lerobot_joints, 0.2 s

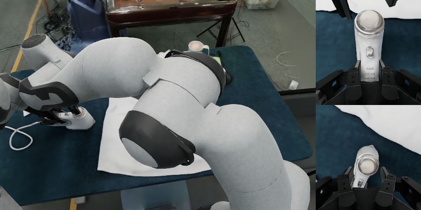R joints 45 37 -1 -87 0 124 73, 504 247 142, 0 0 -100, -96 -28 0, 52. L joints 9 24 9 -123 -40 126 97, 509 325 71, -4 -50 -86, -100 7 1, 32. Camera 5 -5 833, 54 -10 -84, -18 -98 0
{"right_j1.pos": 45.1, "right_j2.pos": 37.0, "right_j3.pos": -0.7, "right_j4.pos": -87.4, "right_j5.pos": 0.5, "right_j6.pos": 124.4, "right_j7.pos": 72.9, "right_grip.pos": 61, "left_j1.pos": 9.4, "left_j2.pos": 24.2, "left_j3.pos": 9.0, "left_j4.pos": -122.5, "left_j5.pos": -40.2, "left_j6.pos": 126.0, "left_j7.pos": 96.9, "left_grip.pos": 38}

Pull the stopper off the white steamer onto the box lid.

{"right_j1.pos": 45.0, "right_j2.pos": 37.4, "right_j3.pos": -0.6, "right_j4.pos": -87.6, "right_j5.pos": 0.5, "right_j6.pos": 124.9, "right_j7.pos": 72.8, "right_grip.pos": 55, "left_j1.pos": 9.4, "left_j2.pos": 24.7, "left_j3.pos": 8.9, "left_j4.pos": -122.4, "left_j5.pos": -40.4, "left_j6.pos": 126.6, "left_j7.pos": 97.2, "left_grip.pos": 0}
